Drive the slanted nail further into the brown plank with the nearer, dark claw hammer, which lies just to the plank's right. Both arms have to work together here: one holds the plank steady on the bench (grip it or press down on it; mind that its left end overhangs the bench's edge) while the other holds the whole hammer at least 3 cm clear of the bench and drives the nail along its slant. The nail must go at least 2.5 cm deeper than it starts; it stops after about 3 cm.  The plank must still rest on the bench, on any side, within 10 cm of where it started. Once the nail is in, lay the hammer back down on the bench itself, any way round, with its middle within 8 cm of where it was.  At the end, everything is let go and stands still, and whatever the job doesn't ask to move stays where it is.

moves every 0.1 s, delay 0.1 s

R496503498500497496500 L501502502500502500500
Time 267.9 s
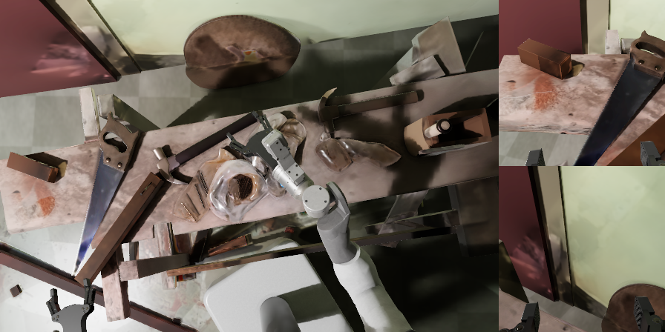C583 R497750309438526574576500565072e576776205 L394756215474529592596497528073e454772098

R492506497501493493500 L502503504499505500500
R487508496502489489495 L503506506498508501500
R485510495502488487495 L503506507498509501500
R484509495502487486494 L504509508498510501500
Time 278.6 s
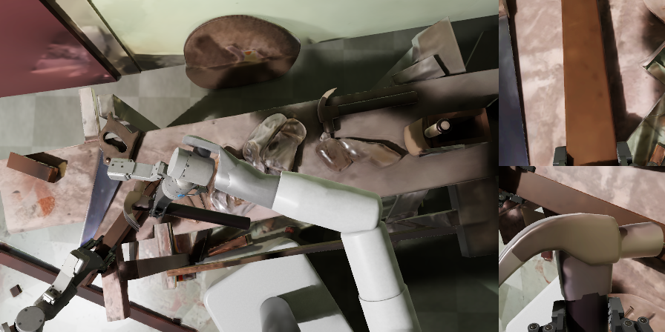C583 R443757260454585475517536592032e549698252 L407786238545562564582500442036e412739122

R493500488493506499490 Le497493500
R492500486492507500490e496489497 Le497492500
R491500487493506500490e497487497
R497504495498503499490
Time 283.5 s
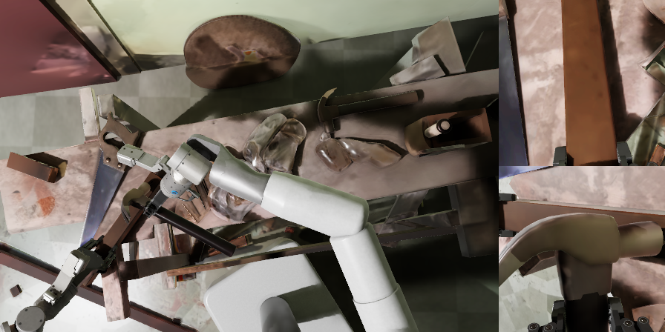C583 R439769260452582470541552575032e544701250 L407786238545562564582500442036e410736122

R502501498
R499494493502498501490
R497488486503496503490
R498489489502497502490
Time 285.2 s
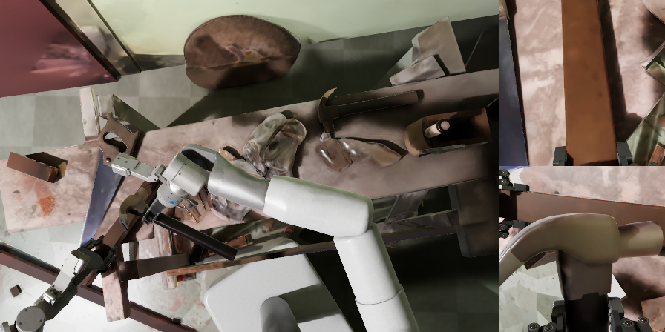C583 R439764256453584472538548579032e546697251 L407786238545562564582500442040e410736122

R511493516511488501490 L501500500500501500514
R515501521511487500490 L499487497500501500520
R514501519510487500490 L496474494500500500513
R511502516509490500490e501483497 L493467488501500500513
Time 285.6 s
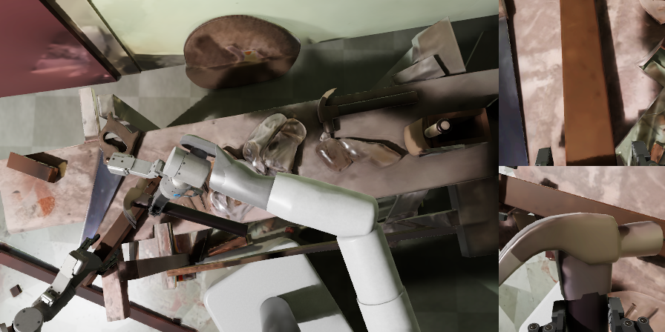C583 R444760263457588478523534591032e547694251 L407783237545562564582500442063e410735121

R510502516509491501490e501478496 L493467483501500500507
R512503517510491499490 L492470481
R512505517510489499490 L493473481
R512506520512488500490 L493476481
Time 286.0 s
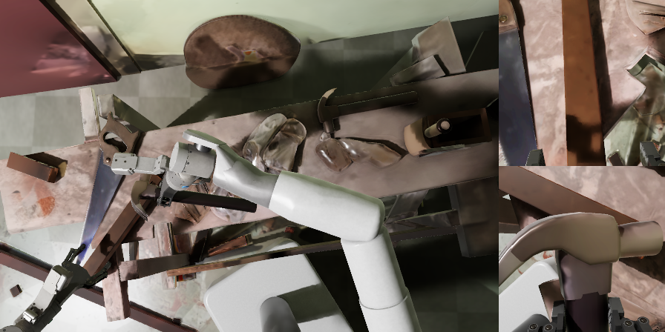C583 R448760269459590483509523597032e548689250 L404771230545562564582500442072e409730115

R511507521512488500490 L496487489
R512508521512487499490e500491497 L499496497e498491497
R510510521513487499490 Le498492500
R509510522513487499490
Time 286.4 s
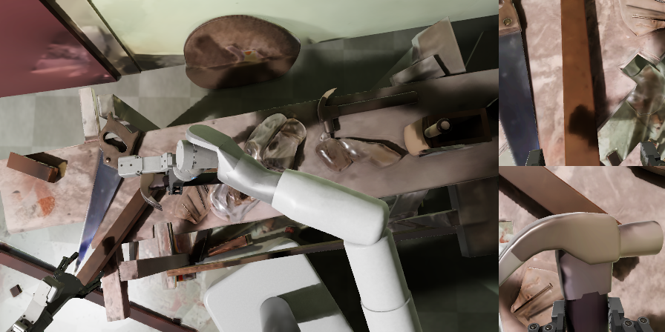C583 R452763277461592491490506599032e548686249 L402766226545562565582500443072e408726112

R508512519512487499490
R506513520512487500490
R506513520512487500490
R507515520512487499490
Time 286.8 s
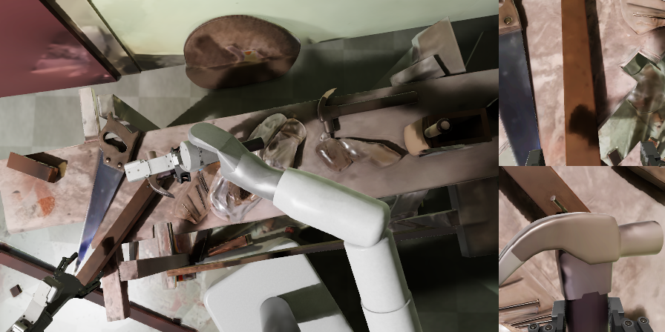C583 R454766286462592500471488595032e548685249 L402766226545562564582500442072e408725111

R507521521512487499490
R505525521512488500490
R503532517508492500490e500523506
R501534511504497499490e498528506 Le499493500
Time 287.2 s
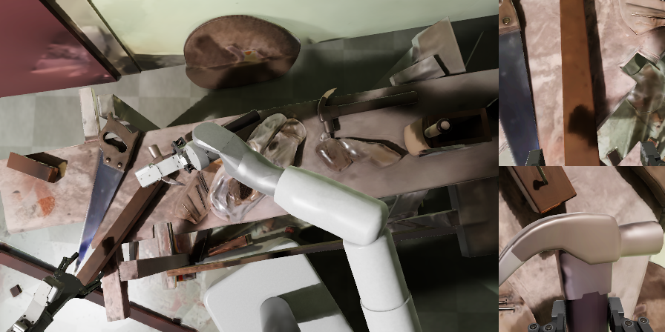C583 R456773294461592509454472584032e548688250 L402766226545562564582500442072e408725111

R499531506501499500490 Le498493500
R498517502 L498500499
R498515502
R497516503
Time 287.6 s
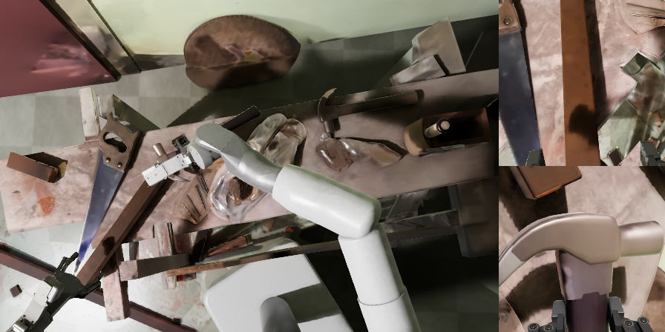C583 R456783296461592510453471583032e547695251 L402766226545562564582501442072e408724111

R498517502
R499514502
R500512502
R500509502
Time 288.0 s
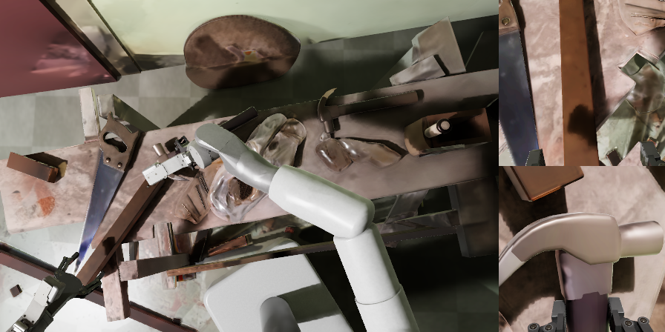C583 R455788297461592510453471583032e546699251 L402766226545562564582500442072e408723111

R500509501
R500510501
R500511500
R500510501 Le499494500
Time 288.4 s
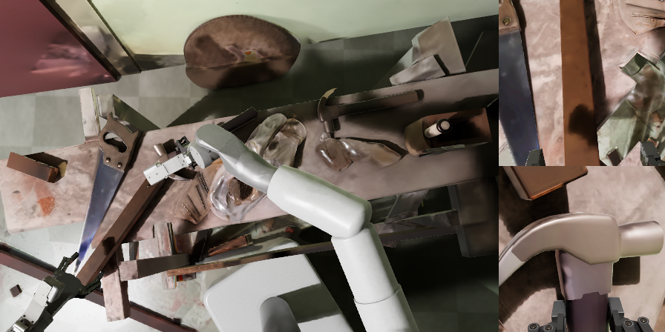C583 R455790297461592510453471583032e545701251 L402766226545562564582500442072e408723111

R500506500 Le499494500
R501504501
R501503500
R501503500
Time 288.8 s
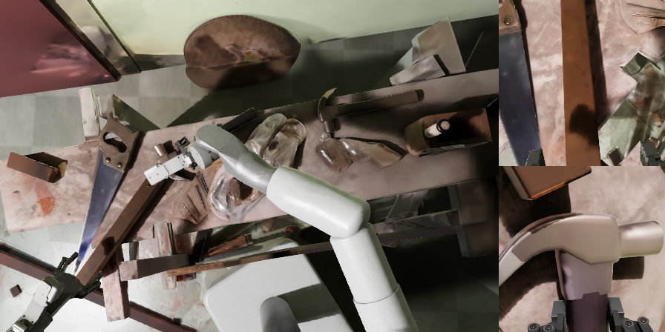C583 R455792297461592510453471583032e545702251 L402766226545562564582501442072e407722111

R501503500
R501502501
hold
hold
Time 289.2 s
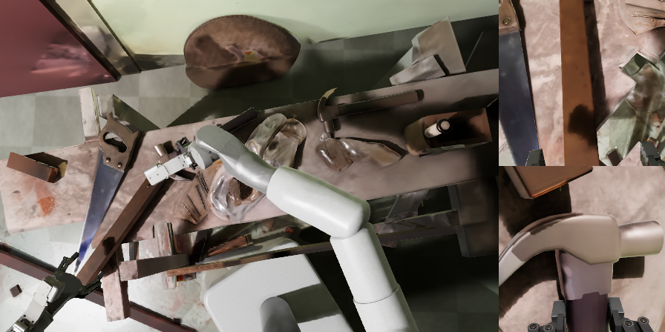C583 R455792297461592511452470583032e545702251 L402766226545562564582500442072e407722111

R500501500500500500514
R500501500500500500505
hold
hold
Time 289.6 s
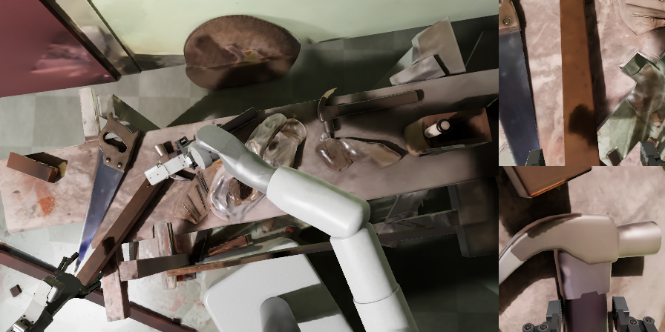C583 R455792297461592511453470583038e545702251 L402766226545562564582500442072e407722111

hold
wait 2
R500500499500500500507
R501499499500500500507
R505489498500500500505
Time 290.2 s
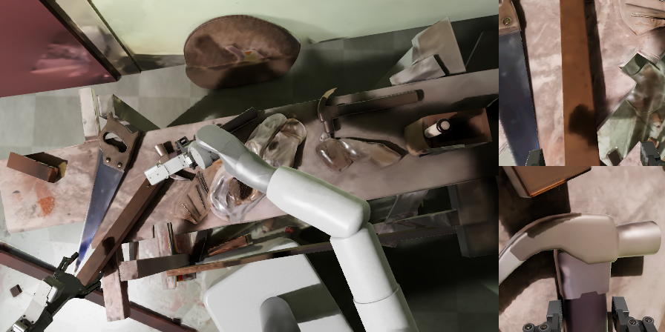C583 R455792297461592511452470583040e545701251 L402766226545562564582500442072e407722111

R509478498
R512465498500500500517
R513458495500500500517
R510461496500500501522
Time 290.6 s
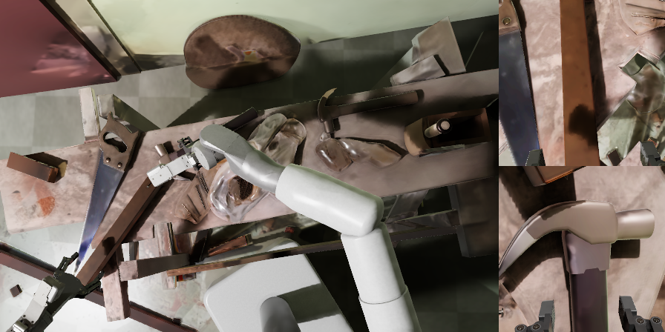C583 R459783296462592510452471583054e550695252 L402766226545562564582500442072e407722111

R507469496500500501513e519486502
R504484498500500500508e512496502
R500493498
hold
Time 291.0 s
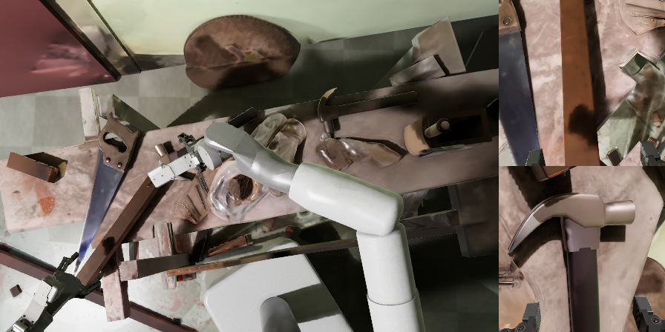C583 R462773295462592510452471583071e556689253 L402766226545562564582500442072e407722111

hold
hold
hold
hold
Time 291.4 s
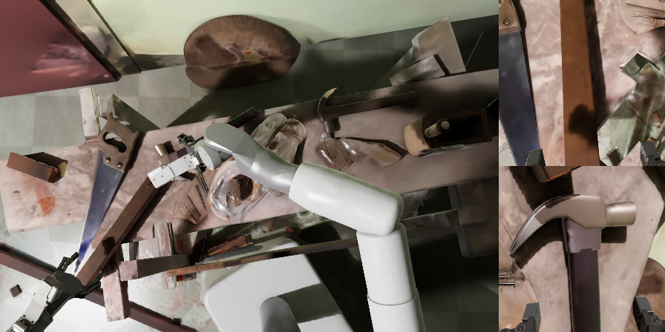C583 R462773294462592510452471583071e556689253 L402766226545562564582500442072e407722111

hold
hold
hold
hold
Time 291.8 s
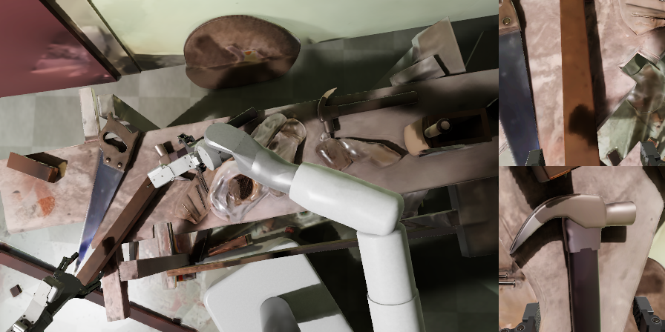C583 R462773294462592510452471583071e556689253 L402766226545562564582500442072e407722111

hold
hold
hold
hold
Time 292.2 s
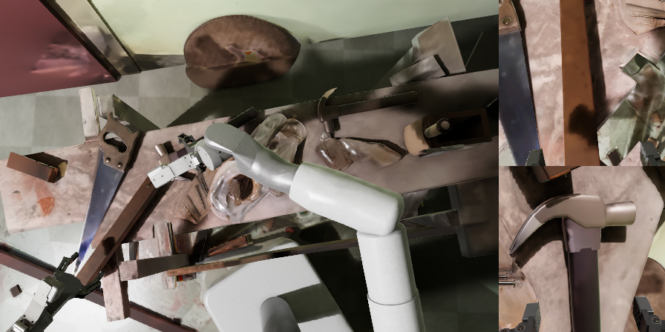C583 R462773294462592510452471583071e556689253 L402766226545562564582500442072e407722111

done
